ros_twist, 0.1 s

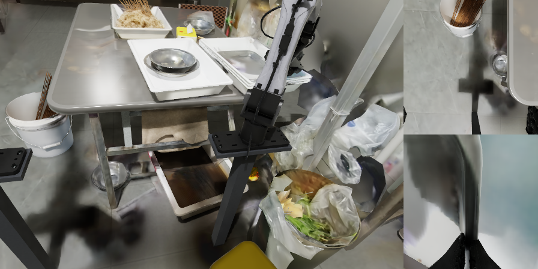R 294 -498 43, 44 6 -90, -89 -13 -44, 6. L 279 357 313, 46 0 -89, 0 -100 0, 94. Camera -414 -17 427, 72 -27 -64, -25 -96 12

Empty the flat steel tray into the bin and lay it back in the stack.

right_twist: {linear: {x: 0.008, y: -0.007, z: 0.004}, angular: {x: -0.04, y: -0.03, z: 0.00}}
right_gripper: {position: 0.005}
left_twist: {linear: {x: 0.000, y: 0.000, z: 0.000}, angular: {x: 0.00, y: 0.00, z: 0.00}}
left_gripper: {position: 0.094}
